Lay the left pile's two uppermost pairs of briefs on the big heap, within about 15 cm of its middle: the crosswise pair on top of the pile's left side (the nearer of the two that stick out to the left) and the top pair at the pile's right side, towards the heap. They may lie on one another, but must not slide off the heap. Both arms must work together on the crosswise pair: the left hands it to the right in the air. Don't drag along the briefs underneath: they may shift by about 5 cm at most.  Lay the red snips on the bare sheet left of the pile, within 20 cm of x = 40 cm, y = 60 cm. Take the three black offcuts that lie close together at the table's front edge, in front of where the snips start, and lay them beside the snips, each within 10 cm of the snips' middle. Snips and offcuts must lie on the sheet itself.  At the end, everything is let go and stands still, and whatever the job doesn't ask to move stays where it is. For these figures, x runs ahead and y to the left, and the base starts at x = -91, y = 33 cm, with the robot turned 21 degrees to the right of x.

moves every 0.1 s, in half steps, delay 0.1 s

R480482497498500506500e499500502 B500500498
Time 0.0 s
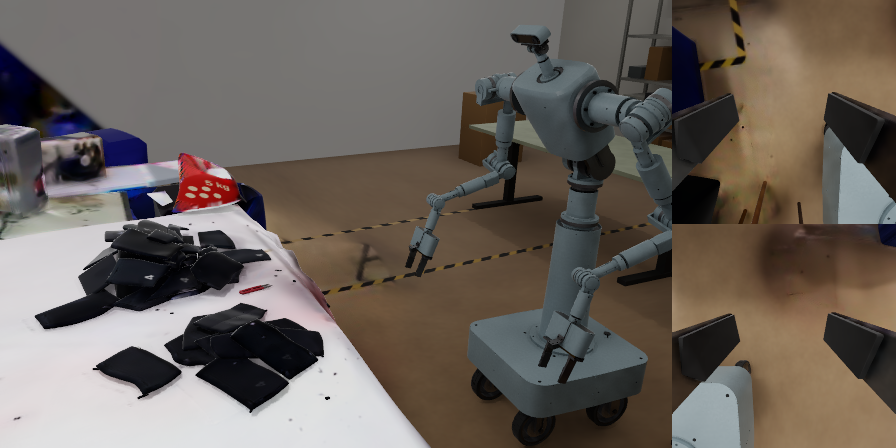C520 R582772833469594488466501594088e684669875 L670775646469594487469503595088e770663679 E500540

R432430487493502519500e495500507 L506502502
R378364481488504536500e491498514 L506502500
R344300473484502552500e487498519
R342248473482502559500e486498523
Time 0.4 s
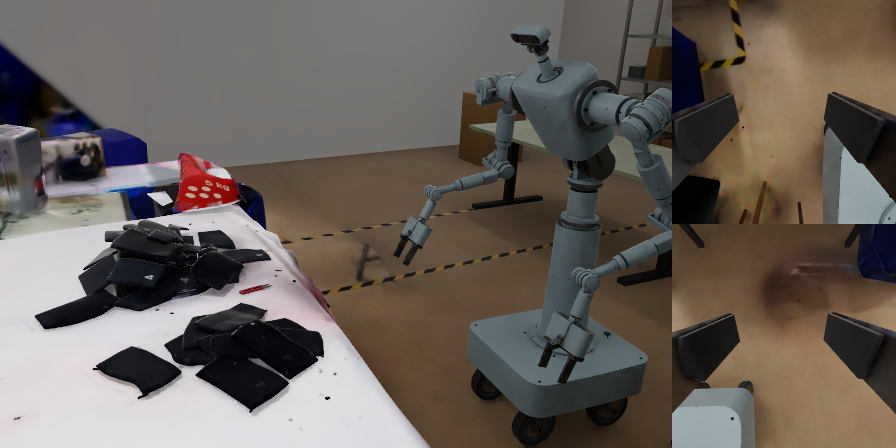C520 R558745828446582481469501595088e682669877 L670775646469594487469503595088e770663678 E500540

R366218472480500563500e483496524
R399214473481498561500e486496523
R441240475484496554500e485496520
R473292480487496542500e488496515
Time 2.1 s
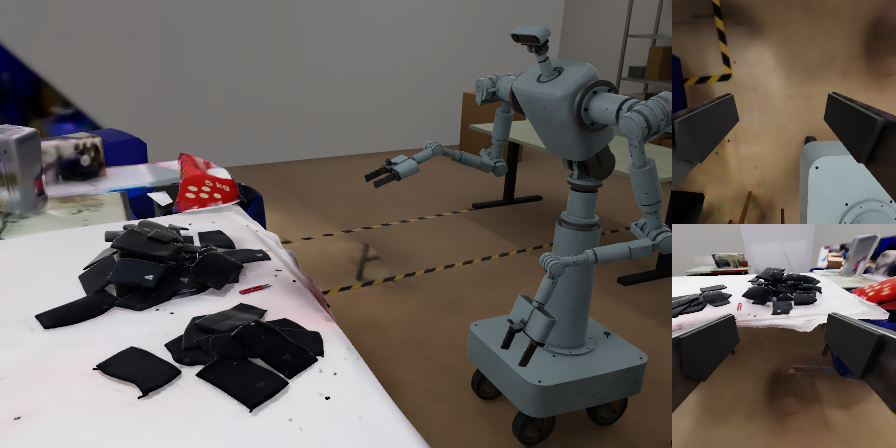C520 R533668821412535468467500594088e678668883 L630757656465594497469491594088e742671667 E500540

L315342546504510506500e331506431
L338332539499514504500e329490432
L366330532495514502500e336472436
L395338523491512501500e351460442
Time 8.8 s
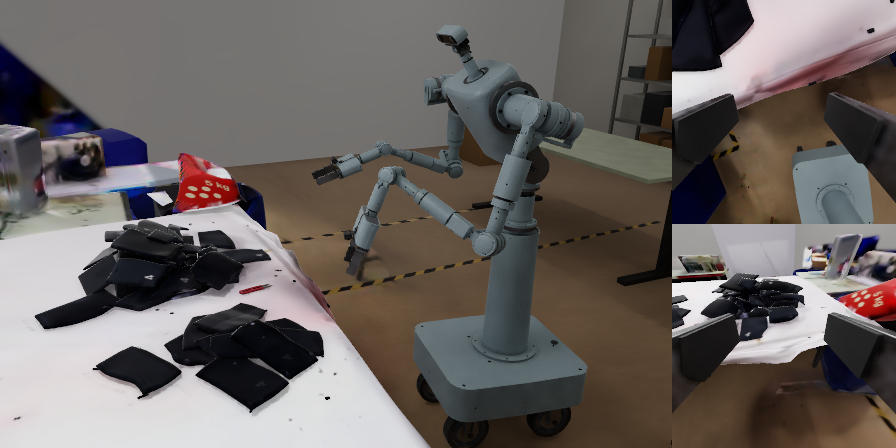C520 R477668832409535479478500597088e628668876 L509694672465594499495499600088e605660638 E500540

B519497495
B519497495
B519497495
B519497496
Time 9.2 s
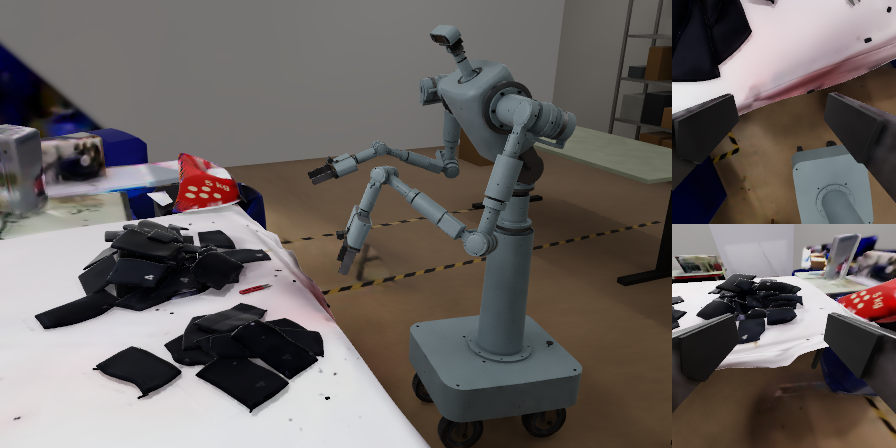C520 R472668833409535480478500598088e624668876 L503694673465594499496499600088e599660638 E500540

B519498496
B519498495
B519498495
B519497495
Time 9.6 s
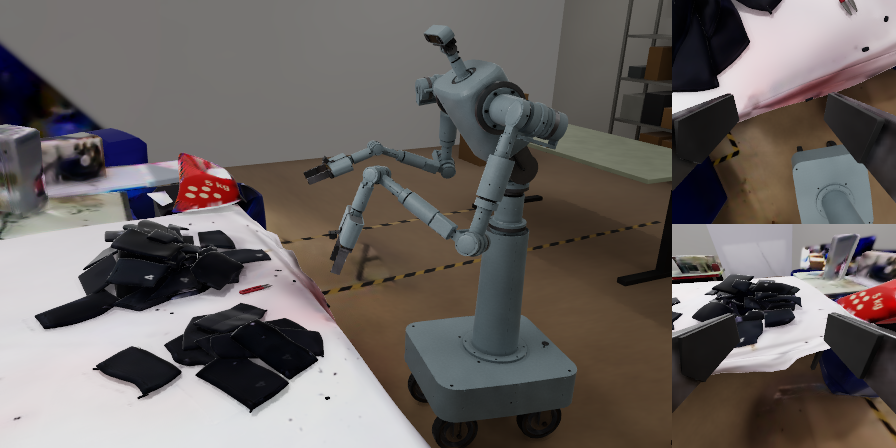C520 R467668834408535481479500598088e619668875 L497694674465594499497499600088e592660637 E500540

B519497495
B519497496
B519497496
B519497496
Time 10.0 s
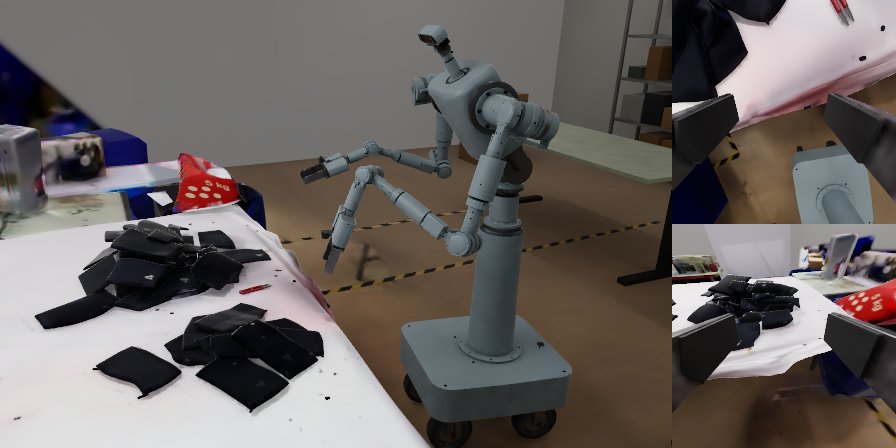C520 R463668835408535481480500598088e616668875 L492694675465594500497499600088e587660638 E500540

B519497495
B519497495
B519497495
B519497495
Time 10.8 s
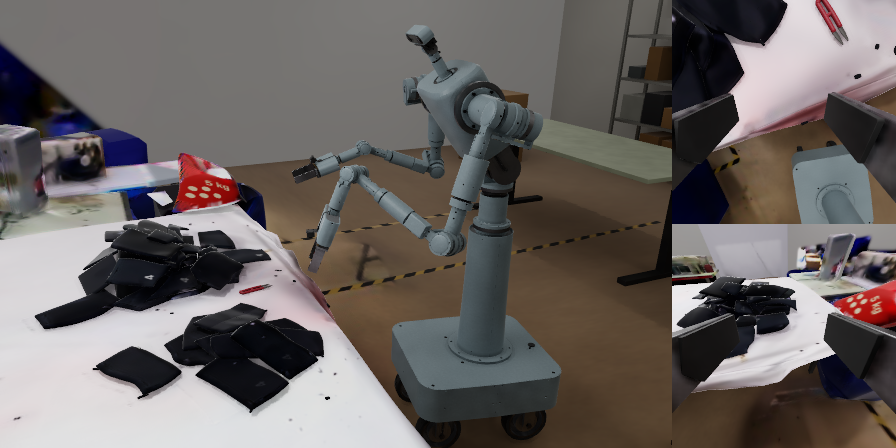C520 R455668837408535483482500598088e608668875 L480694677465594500499499600088e575660638 E500540

B520498495
B520498495
B520498495
B519497495
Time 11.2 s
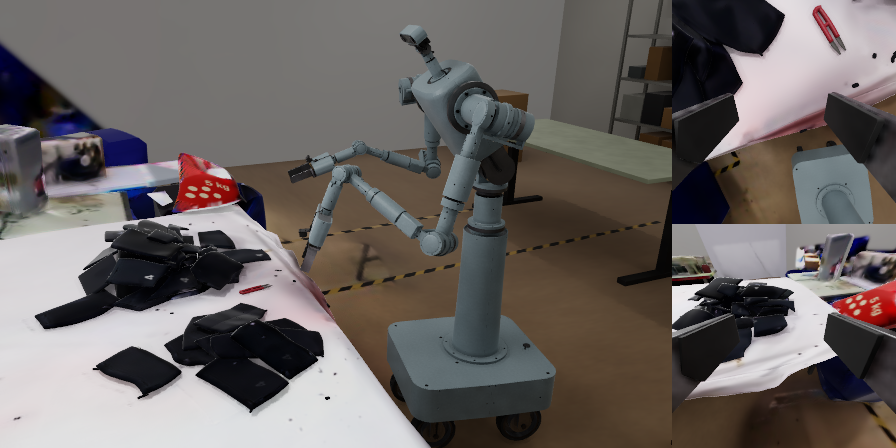C520 R450668839408535484483500599088e604668875 L474694678465594501500499600088e568660638 E500540

B519497496
B519497496
B519497495
B519497495
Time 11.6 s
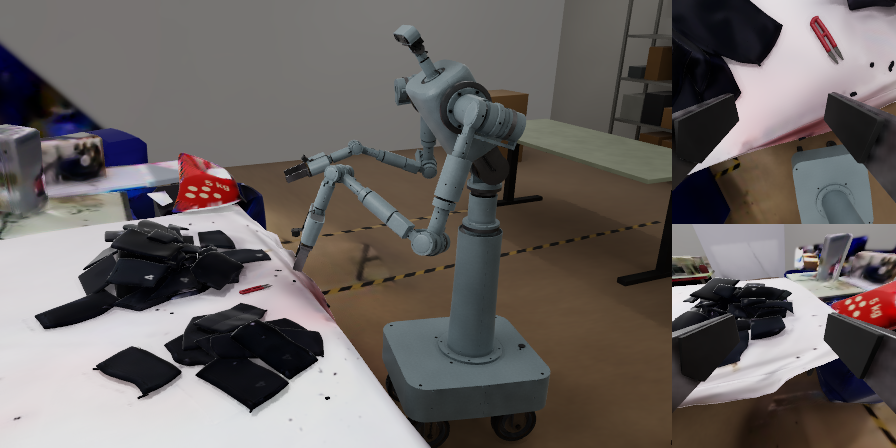C520 R446668840408535484484500599088e599668875 L468694679465594501501499600088e562660638 E500540

B519497495
B519497496
B519497496
B519497496
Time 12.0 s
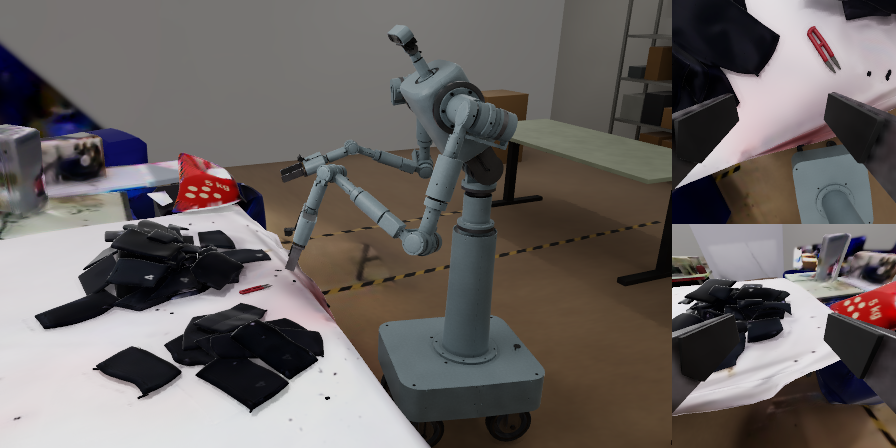C520 R441668842407535485485500599088e595668875 L462694680465594501502499600088e555660639 E500540

B519497495
B519498495
B519498495
B519498495
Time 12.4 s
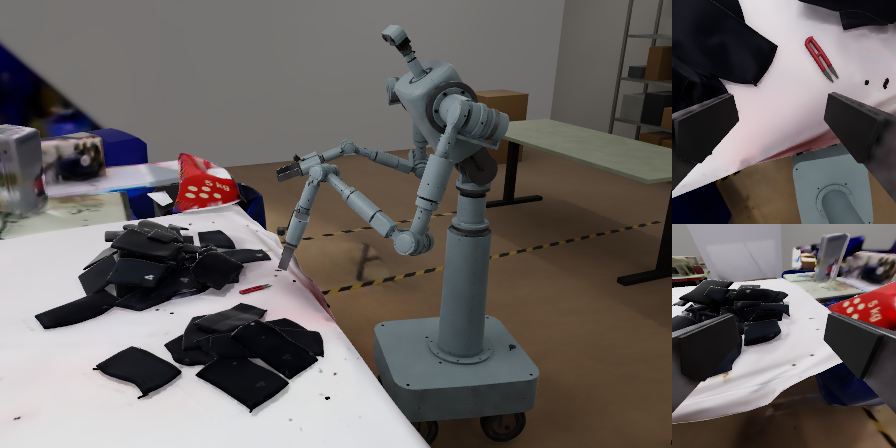C520 R437668843407535486486500599088e591668875 L456694682465594502503499600088e549660639 E500540

B519497495
B519497496
B519497496
B519497495
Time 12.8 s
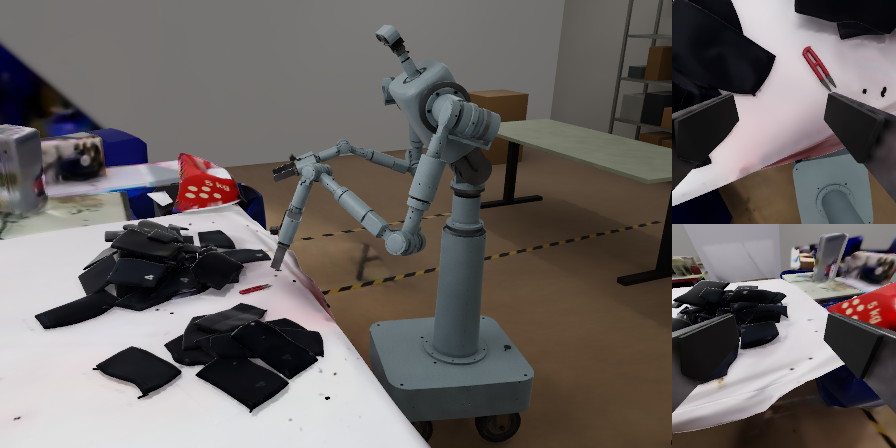C520 R433668844407535487486500599088e587668875 L450694683465594502504499600088e543660639 E500540

B519497495
B519497495
B519497496
B520497496
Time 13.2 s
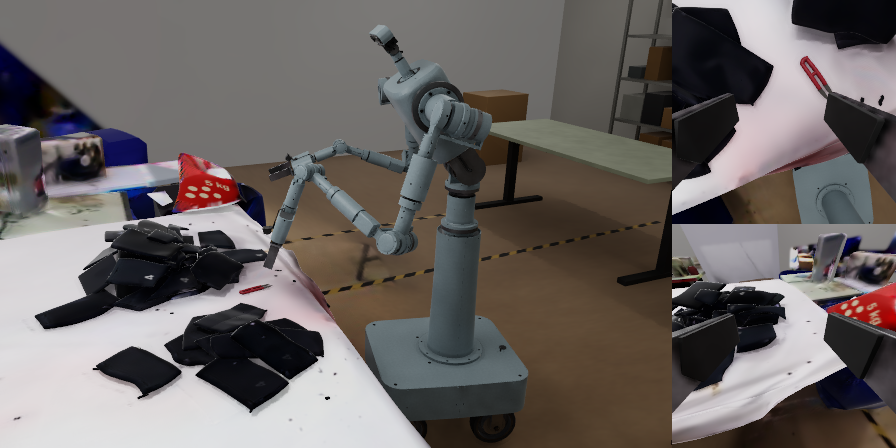C520 R429668846407535488487500599088e583668875 L445694684465594502505499600088e538660640 E500540

B520497495
B520498495
B519498495
B519498495
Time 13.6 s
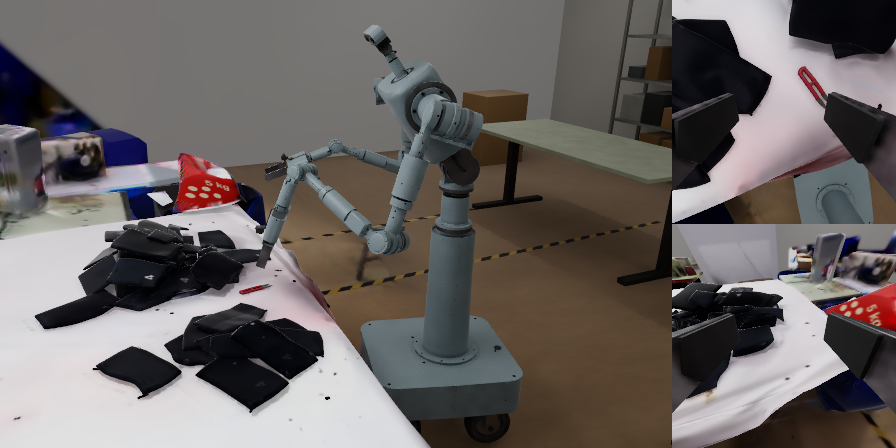C520 R424668847407535489488500599088e579668875 L440694685465594503506499600088e531660640 E500540

B519497496
B519497496
B519497496
B519497495
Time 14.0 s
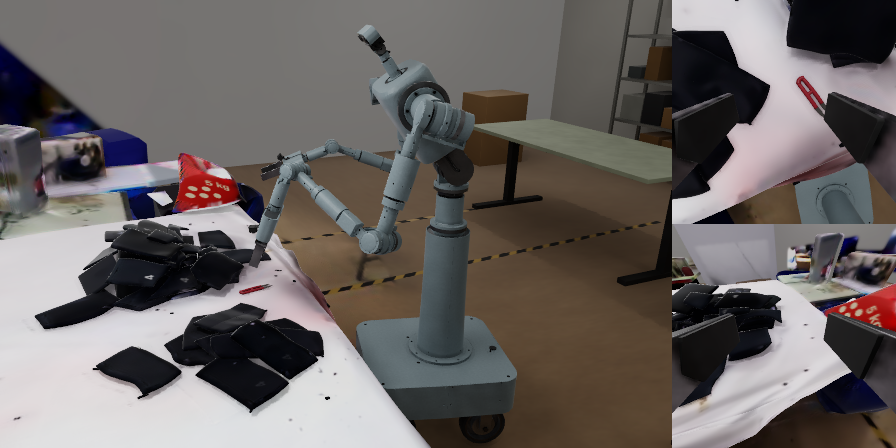C520 R420668849407535489489500599088e575668875 L434694687465594503506499600088e525660641 E500540

B519497495
B519497495
B519497495
B519497495
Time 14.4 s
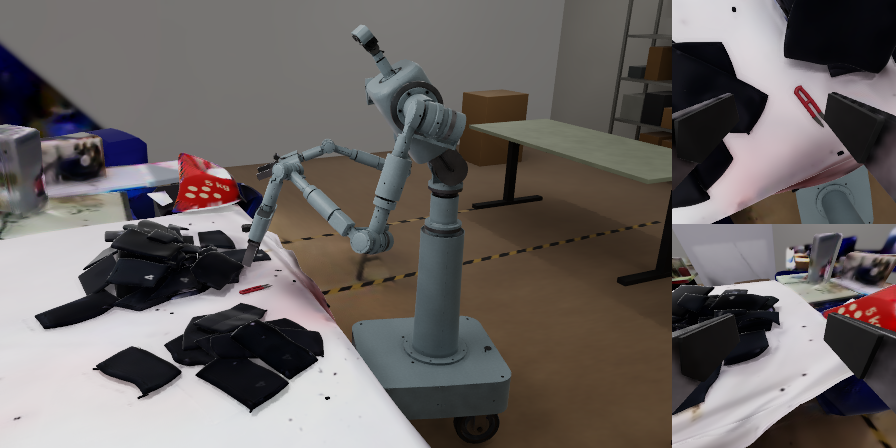C520 R415668851407535490490500599088e571668876 L427694689465594503507499600088e518660642 E500540

B519498496
B519498496
B519498496
B519497495
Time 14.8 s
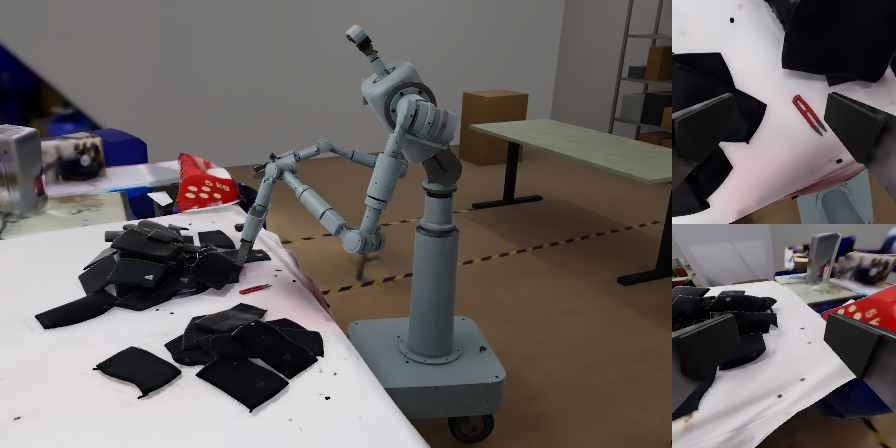C520 R412668852407535491491500600088e567668876 L423694690465594504508499600088e513660642 E500540

B519497495
B519497495
B520497495
B520497496
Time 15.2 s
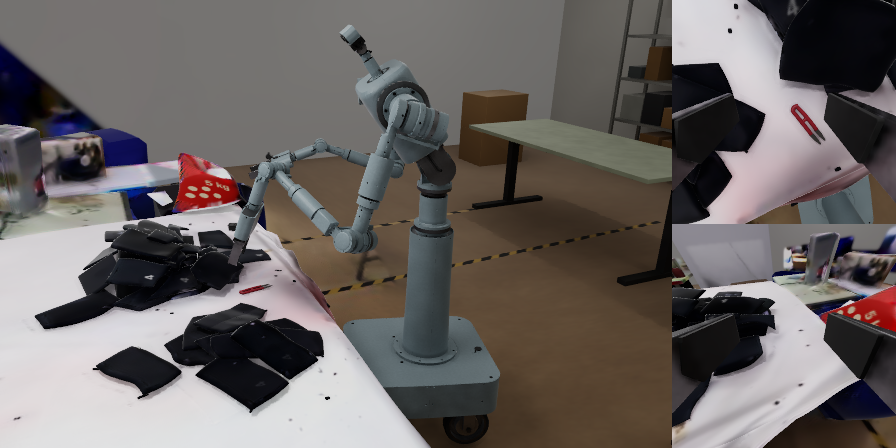C520 R408668854407535492492500600088e563668876 L417694691465594504509499600088e507660643 E500540

B520497496
B519497496
B519498495
B514498496
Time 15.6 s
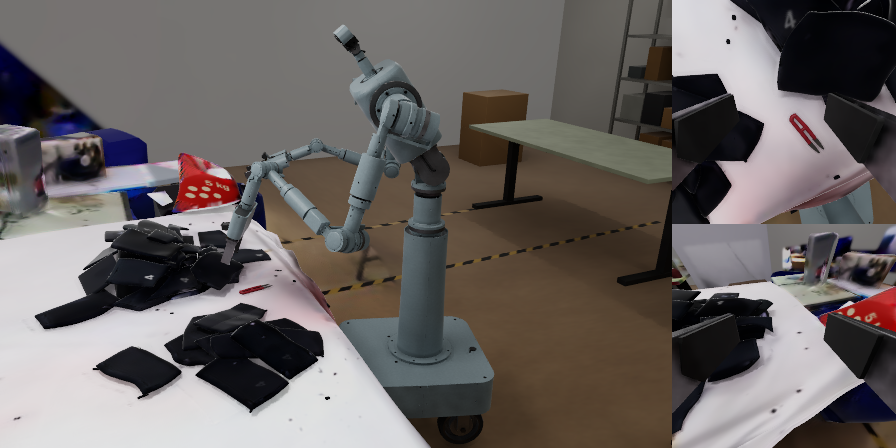C520 R403668855407535493493500600088e559668876 L410694693465594504510499599088e501660644 E500540

B509499498
hold
hold
hold
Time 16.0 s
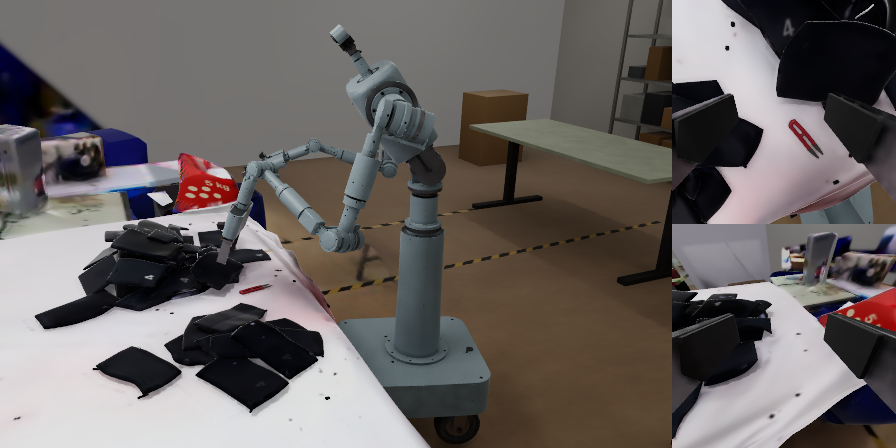C520 R401668856407535493493500600088e557668876 L408694694465594504510499599088e498660644 E500543

hold
E500628
E500628
E500581
E500521
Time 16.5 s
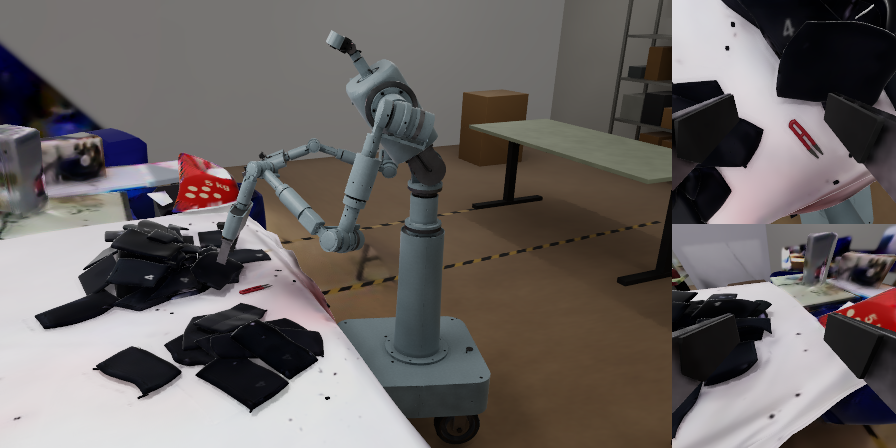C520 R401668856407535493493500600088e557668876 L408694694465594504510499599088e498660644 E500563

hold
hold
L515520509503488490500e507508522
L556564532510464471500e521524572
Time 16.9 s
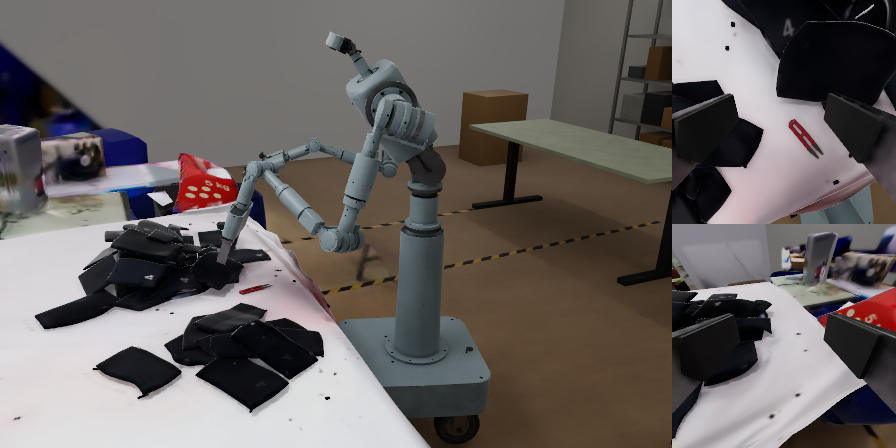C520 R401668856407535493493500600088e557668876 L409695693466594504508499600088e498661646 E500566

L591590554515452457500e537532603
L581572551512462465500e533524584
L536530526505486486500e516510537
L508506507
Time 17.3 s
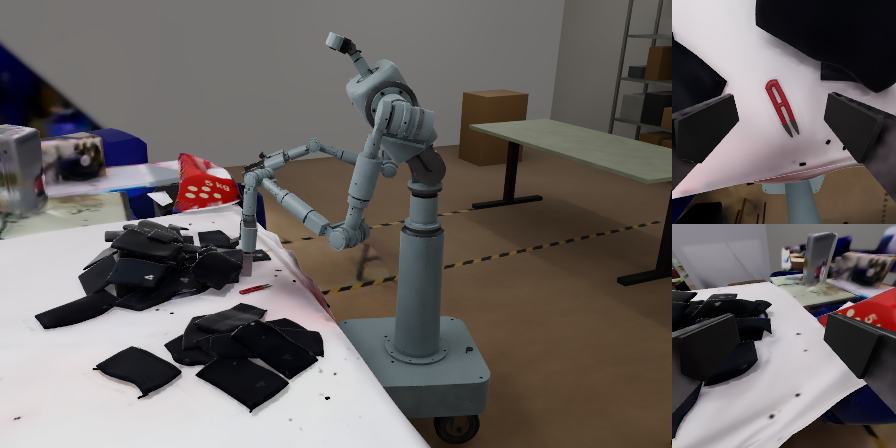C520 R401668856407535493493500600088e557668876 L424710703489599505480493598088e503665661 E500566

hold
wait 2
L496514502500486496500e497498516
L493546508497456488500e495496548
L499566516495440482500e493492570
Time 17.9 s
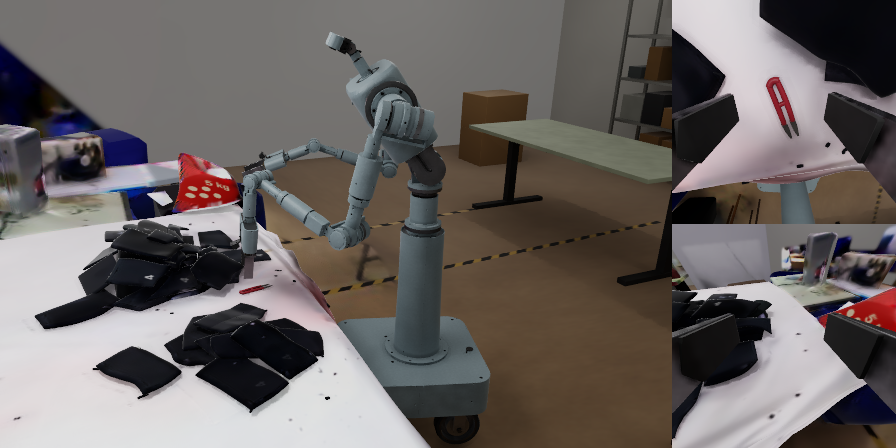C520 R401668856407535493493500600088e557668876 L424715702493600502464495593088e504665665 E500566

L507554518497456484500e496492558
L505522510498482494500e498496526
L502504504
hold
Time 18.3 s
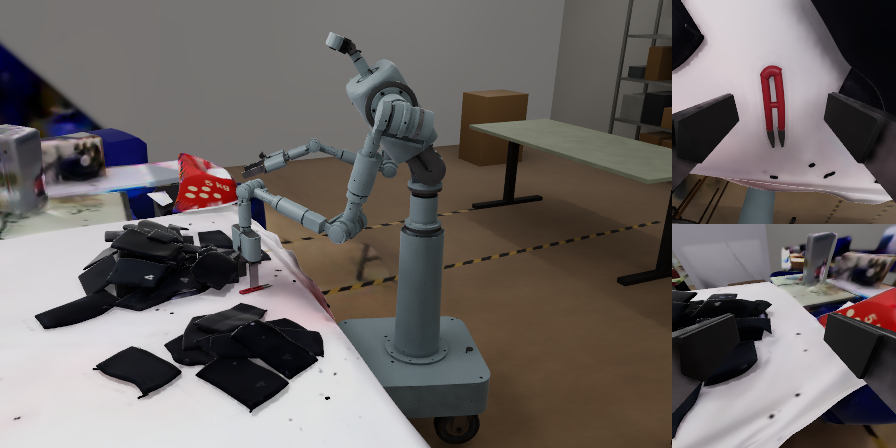C520 R401668856407535493493500600088e557668876 L424722705499600500446500584088e503664673 E500566

hold
hold
L502500498500500500478
L506500496500500500478
L506500496500500500493e494500472
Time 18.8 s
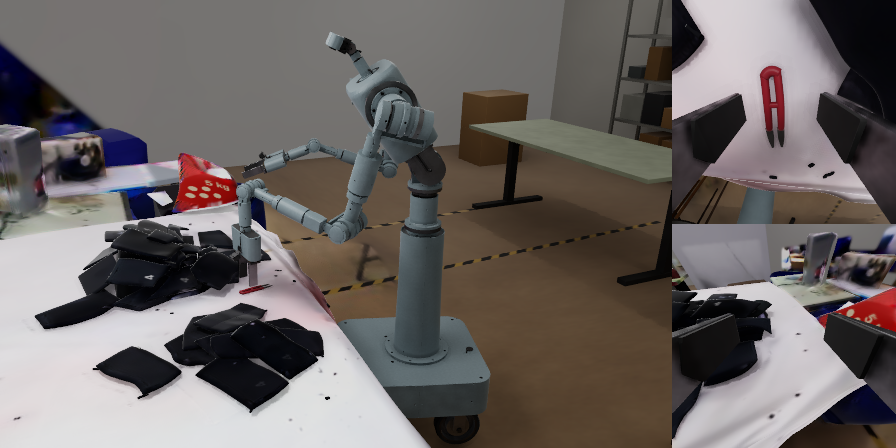C520 R401668856407535493493500600088e557668876 L425722705499600500446499584068e503665672 E500566

L504500496e490498465
L505500492
L504500496
L504500498
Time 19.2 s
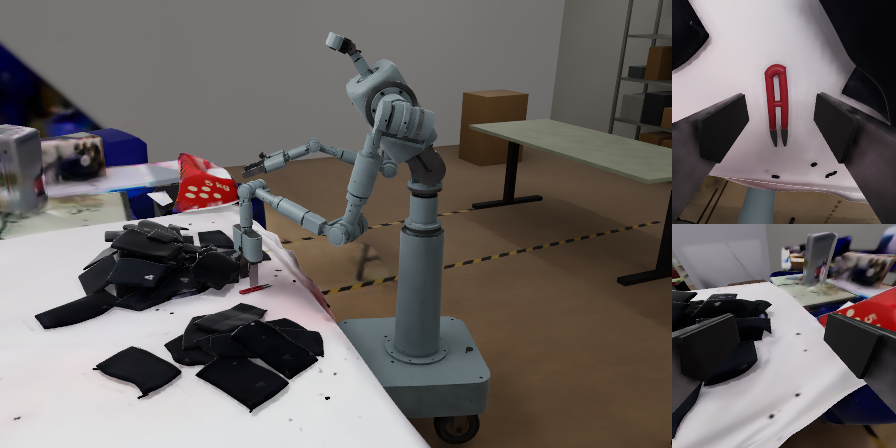C520 R401668856407535493493500600088e557668876 L426722704499600500445499584066e503665669 E500566

L504502496500498500500e491498477
L502504498e490496471
L502504496
L502502498
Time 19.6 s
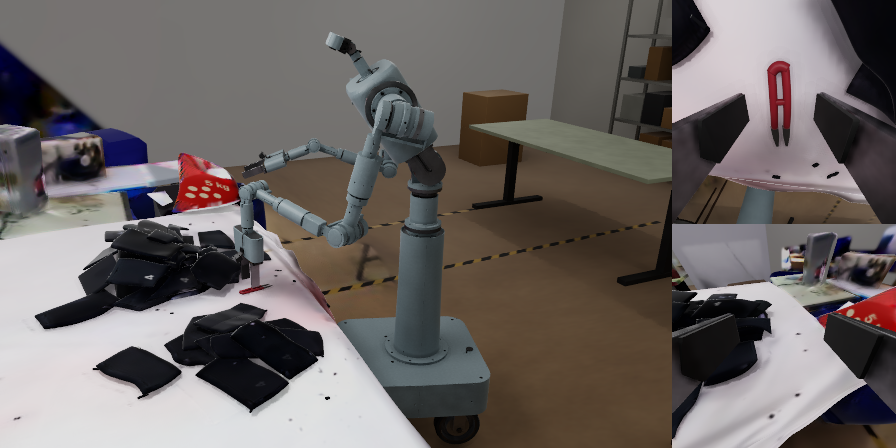C520 R401668856407535493493500600088e557668876 L427722704499600500445499583066e502665665 E500566

L502504498
L502504498
L502504498e493496484
L502504498e491496479
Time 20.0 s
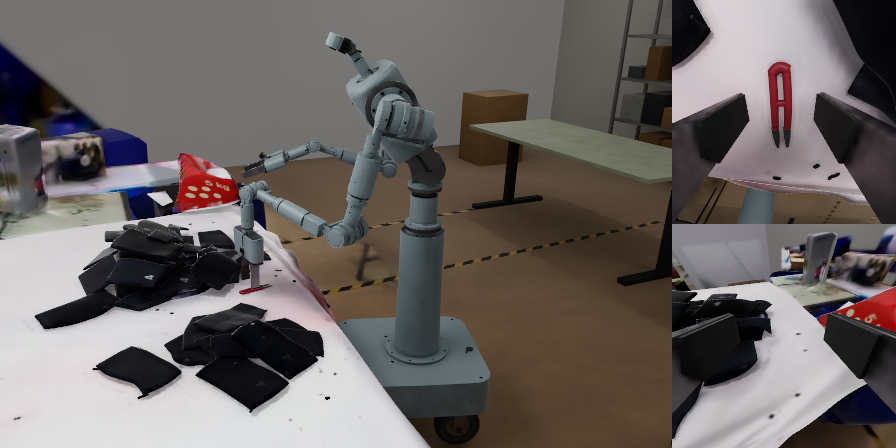C520 R401668856407535493493500600088e557668876 L427723703499600500445499583066e502665665 E500566

L500504496
hold
hold
hold
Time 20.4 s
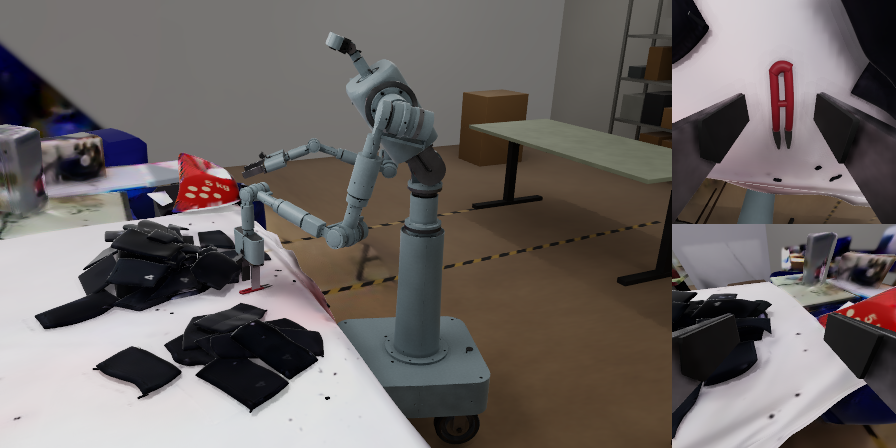C520 R401668856407535493493500600088e557668876 L427724703499600500445499583066e502665662 E500566

hold
L500510500500500500483
L500520498500500500483
L502520498500500498495
L502518498
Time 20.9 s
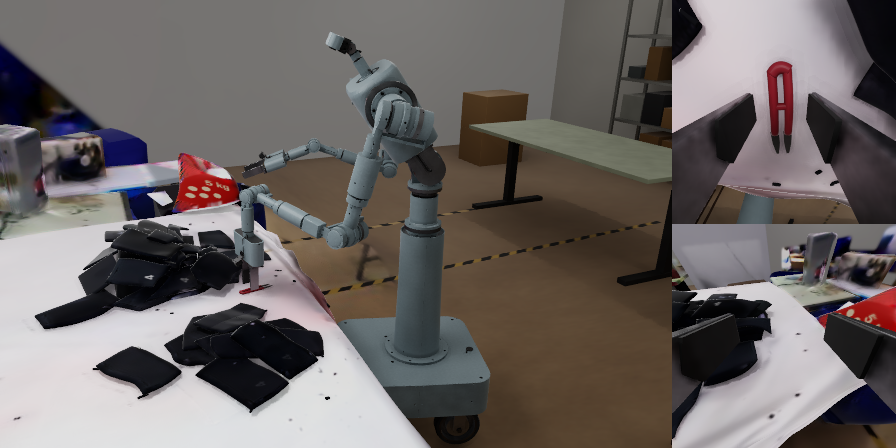C520 R401668856407535493493500600088e557668876 L427726703499600500445499583051e502665662 E500566

L500514500
L500510500
L500510500e497498488
L500510500e495498486
